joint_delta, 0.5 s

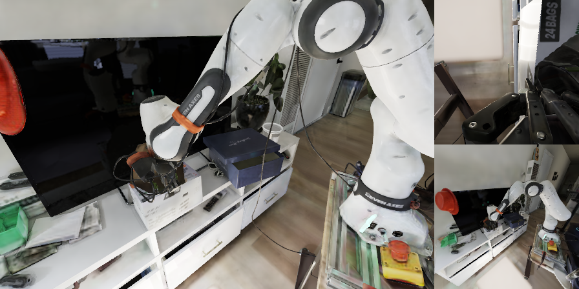R joints 27 40 -8 -103 8 141 126, 595 220 139, -3 0 -100, 94 -35 -3, 4. Camera 198 597 682, 41 -74 -53, -86 -50 3

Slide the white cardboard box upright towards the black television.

R460420490370494567418497
